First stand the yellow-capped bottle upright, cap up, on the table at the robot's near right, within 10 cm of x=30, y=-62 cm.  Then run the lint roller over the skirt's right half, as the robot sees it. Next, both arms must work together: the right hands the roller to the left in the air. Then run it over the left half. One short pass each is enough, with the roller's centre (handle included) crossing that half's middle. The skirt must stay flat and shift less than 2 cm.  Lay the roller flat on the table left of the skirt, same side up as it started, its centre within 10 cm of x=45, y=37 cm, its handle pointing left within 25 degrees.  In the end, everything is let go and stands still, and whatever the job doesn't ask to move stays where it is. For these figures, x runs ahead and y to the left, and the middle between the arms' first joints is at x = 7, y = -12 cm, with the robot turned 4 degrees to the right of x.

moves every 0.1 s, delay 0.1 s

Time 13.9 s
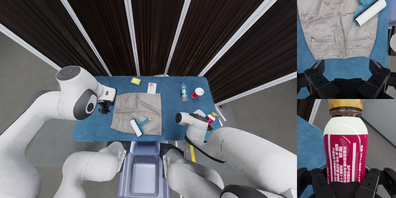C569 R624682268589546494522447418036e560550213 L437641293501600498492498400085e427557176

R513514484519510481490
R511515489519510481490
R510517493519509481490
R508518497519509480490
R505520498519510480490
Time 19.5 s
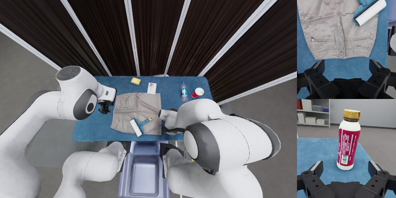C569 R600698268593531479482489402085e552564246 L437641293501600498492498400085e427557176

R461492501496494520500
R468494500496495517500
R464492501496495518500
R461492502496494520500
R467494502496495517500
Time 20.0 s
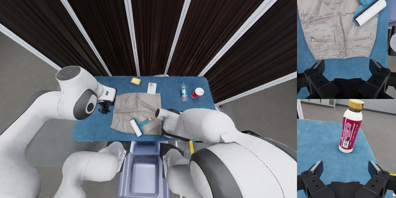C569 R587696269584551483491482402085e551556232 L437641293501600498492498400085e427557176

R464493503497494518500
R461493502496494520500
R468494501497495517500
R464493502497494518500
R460494502496493520500
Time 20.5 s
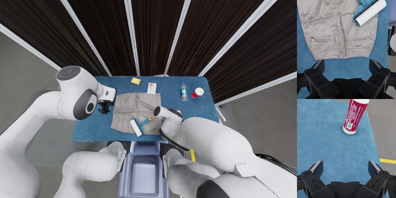C569 R574695271571569485501478402085e550551220 L437641293501600498492498400085e427557176

R466495501497494516500
R463495502497493518500
R459496502497493520500
R467497500497494517500
R464497501497494518500
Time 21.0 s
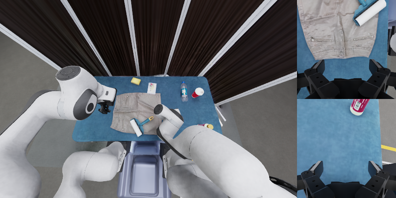C569 R560695272554583487512476404085e550550210 L437641293501600498492498400085e427557176

R460498502496493520500
R467499501497494517500
R464500502497494518500
R461501502497493521500
R468501501497494517500
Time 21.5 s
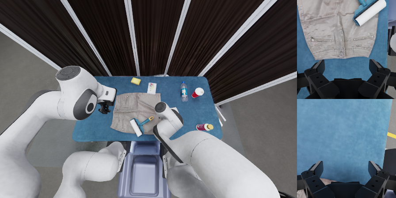C569 R546694273535593487523478405085e550549205 L437641293501600498492498400085e427557176

R465501502497494518500
R460502503497493520500
R466502502497494517500
R463502503497494519471
R459503505496493521471
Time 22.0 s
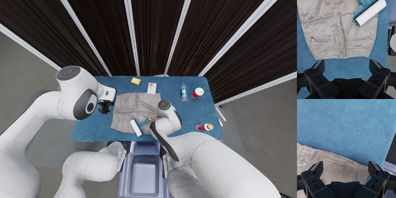C569 R533694274514598485534481408083e551549204 L437641293501600498492498400085e427557176

R466503505497494517475
R463504507497493518484
R458506508496493520493
R464507508497494517500
R463508509497494517500
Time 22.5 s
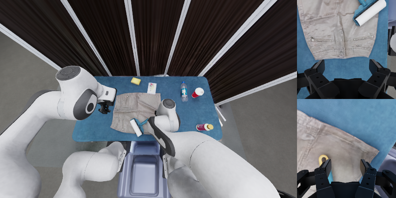C569 R520693273491598483543488411055e552549205 L437641293501600498492498400085e427557176

R464509510497494517500
R464509510496494517500
R473509509497495512500
R476509508497495510500
R478508506496496509500
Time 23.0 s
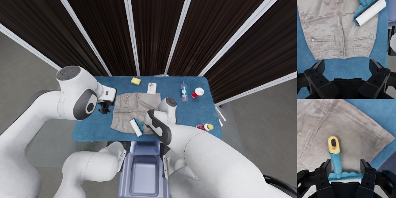C569 R509694275474595480549495413055e550550210 L437641293501600498492498400085e427557176

R478507505496496509500
R479506505496496509500
R481506505496496508500
R482506504497496508500
R482506504497496507500
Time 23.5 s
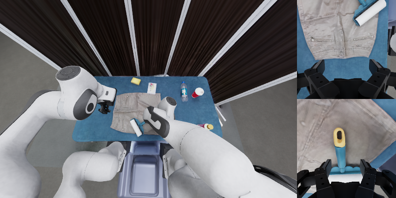C569 R504694276467592479551499414055e548550214 L437641293501600498492498400085e427557176

R482505503497496507500
R484505503496497506500
R487505503497497505500
R490505503497498504500
R491505502497498503500
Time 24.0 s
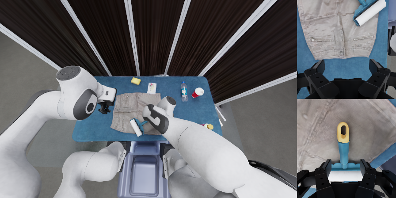C569 R501695276463590477553501415055e547551216 L437641293501600498492498400085e427557176

R492505502497498503500
R492505502497498503500
R494505503498499502500
R496504502
R498503501
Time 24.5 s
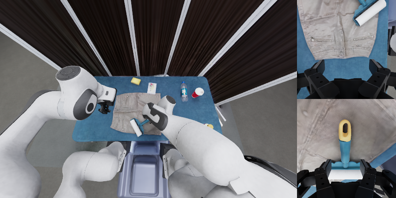C569 R499695276461589475554500416055e546551218 L437641293501600498492498400085e427557176

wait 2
R500498499
R500497499
R500497499
R501497499
R501497499
R501497499
R501497499
R501498499
R501498499
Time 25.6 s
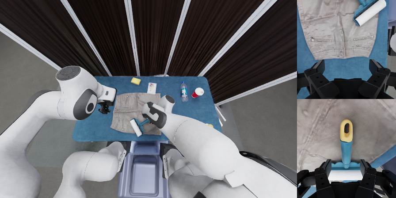C569 R499696277461588475554500416055e546552220 L437641293501600498492498400085e427557176

R501499498
R501500498
R501501498
R501501498
hold
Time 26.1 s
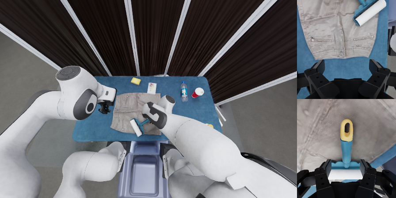C569 R499696277460588475554500416055e546552219 L437641293501600498492498400085e427557176

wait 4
R500507500
R500515500
R500529500
R500543501
R500555502
